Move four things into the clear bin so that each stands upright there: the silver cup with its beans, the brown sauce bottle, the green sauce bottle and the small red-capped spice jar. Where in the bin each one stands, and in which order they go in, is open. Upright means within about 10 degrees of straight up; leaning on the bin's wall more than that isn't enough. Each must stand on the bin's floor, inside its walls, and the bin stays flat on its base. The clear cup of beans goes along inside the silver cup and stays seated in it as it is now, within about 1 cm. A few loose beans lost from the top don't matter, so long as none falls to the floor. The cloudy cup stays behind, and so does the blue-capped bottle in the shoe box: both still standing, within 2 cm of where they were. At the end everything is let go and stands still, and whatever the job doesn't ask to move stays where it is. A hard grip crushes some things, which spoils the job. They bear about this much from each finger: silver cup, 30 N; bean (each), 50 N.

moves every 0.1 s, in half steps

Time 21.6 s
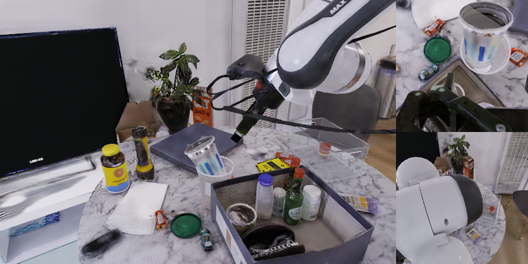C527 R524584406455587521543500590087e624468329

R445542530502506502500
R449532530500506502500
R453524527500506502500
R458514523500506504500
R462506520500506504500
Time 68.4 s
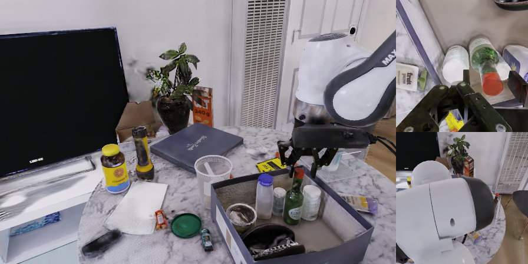C527 R566608394503600506400502510052e629466329

R495530513
R495520513
R493514513
R493512513
R493512513
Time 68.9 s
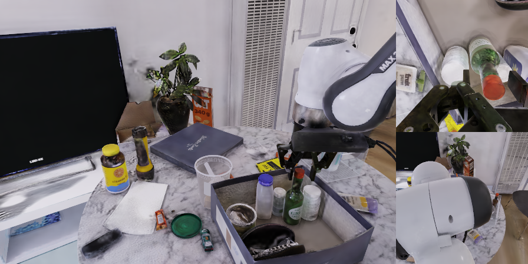C527 R566610394503600507400502509052e628467330

R495512511
R497510506
R498506504
hold
hold
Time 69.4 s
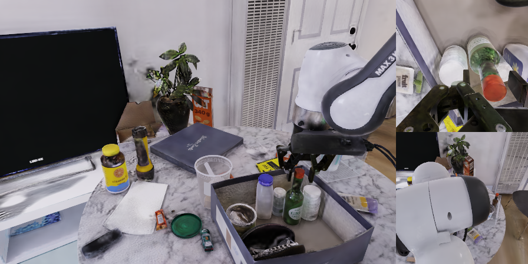C527 R566612395501600507401500511052e626468332

R498496500
R498496500
R498496500
R498496500
R498496500
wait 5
